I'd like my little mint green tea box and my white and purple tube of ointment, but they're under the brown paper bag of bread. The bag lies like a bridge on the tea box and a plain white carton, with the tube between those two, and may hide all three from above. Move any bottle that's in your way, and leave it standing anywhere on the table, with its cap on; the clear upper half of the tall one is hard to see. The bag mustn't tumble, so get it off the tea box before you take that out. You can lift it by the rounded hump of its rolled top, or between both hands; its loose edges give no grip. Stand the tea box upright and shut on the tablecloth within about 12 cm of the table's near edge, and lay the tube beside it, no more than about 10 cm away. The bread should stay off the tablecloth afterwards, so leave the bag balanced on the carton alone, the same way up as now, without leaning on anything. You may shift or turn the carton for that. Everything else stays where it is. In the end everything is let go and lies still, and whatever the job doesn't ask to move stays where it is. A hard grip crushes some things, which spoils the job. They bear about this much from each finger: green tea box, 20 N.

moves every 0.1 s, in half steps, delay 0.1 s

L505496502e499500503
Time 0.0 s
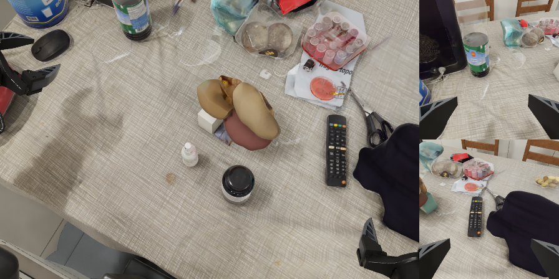C571 R583683273509560579599498490089e537615161 L422681357556559558571501430090e377668245

L523486508504504495500e499502510
L547468515509508492500e497504523
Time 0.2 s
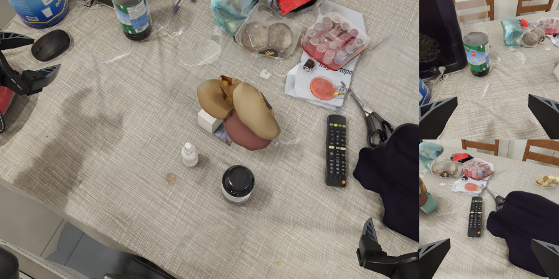C571 R583683273509560579599498490089e537615161 L423681357556559558571501430090e377668245

L569456521512510489500e494506533
L588440522514514485500e493508545
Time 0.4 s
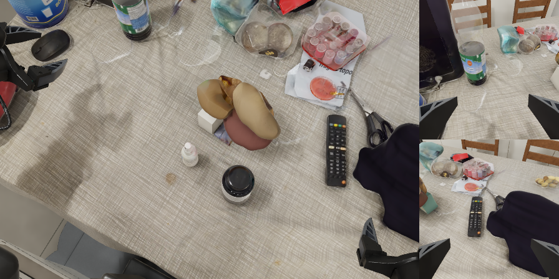C571 R583683273509560579599498490089e537615161 L428677359560555558569501428090e376669248

L604430517518518483500e492508555
L614422511517520481500e491506562
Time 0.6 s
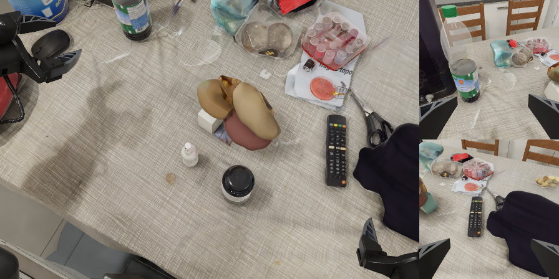C571 R583683273509560579599498490089e537615161 L438671361566548558565502424090e375670252

L623418502514520480500e490502572
L626416491514522480500e489498578
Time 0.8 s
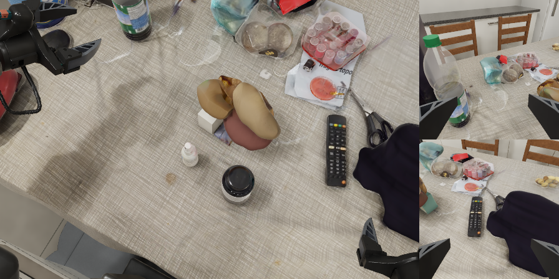C571 R583683273509560579599498490089e537615161 L450663362573539556560501420090e374670259

L625422478511522482500e488494580
L619432467507522484500e487488583
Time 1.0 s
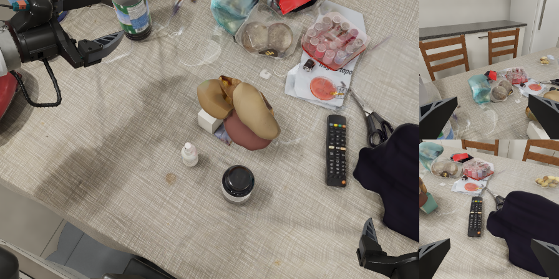C571 R583683273509560579599498490089e537615161 L463654360579532552555501416090e373670266

L612446458503522489500e486482586
L600466453499520494500e486476586
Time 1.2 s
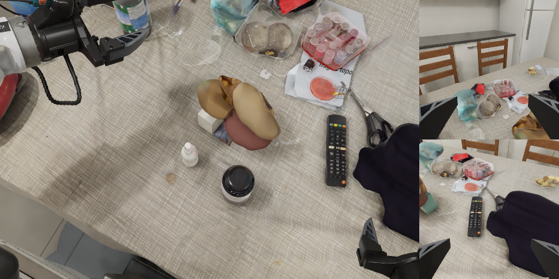C571 R583683273509560579599498490089e537615161 L475648357585526546548499412090e372668275

L588484448496518500500e485470584
L573508447492514507500e485464580
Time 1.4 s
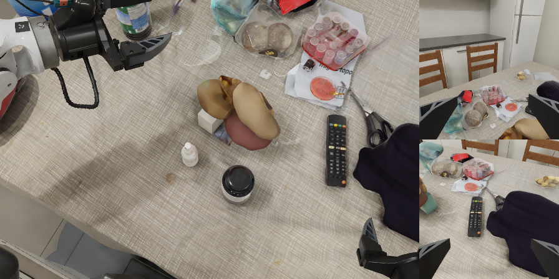C571 R583683273509560579599498490089e537615161 L485645351588525540542496410090e370666283

L556528452491510512500e483458576
L538548458489506518500e482454570
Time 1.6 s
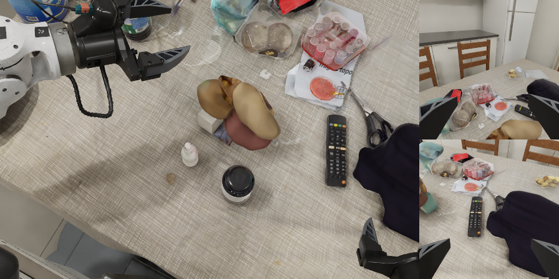C571 R583683273509560579599498490089e537615161 L492647346589529536539494408090e369662291

L517564465488504523500e483450563
L499576473488500527500e481450556
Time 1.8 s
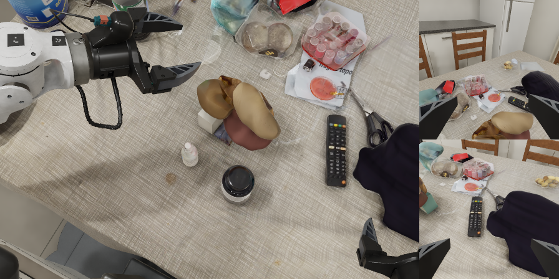C571 R583683273509560579599498490089e537615161 L495651343588534533538492408090e367659296

L480582486490494531500e482448549
L466586492491492533500e482450542
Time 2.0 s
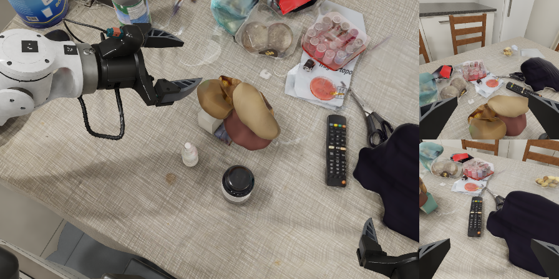C571 R583683273509560579599498490089e537615161 L494661339582547531540491409090e365652303

L453584499491492533500e483452535
L445578504493490532500e483456528
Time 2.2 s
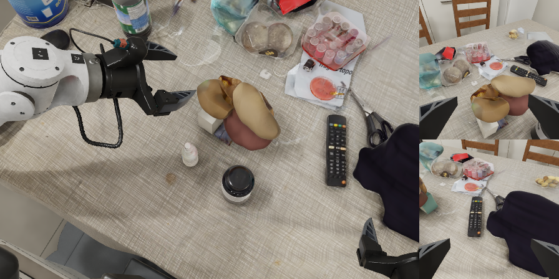C571 R583683273509560579599498490089e537615161 L490671338575558532544492410090e363648307

L440568508496488530500e485460522
L443558509496490525500e487466517
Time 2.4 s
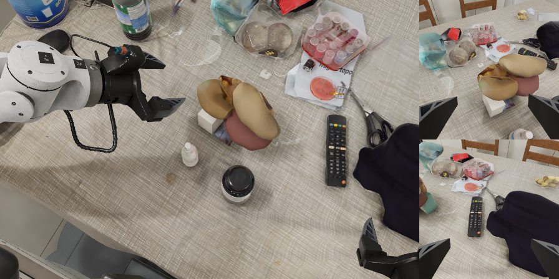C571 R583683273509560579599498490089e537615161 L484679338567567533548495413090e362643309

L450544510496492521500e488472511
L461532508497494515500e492480509
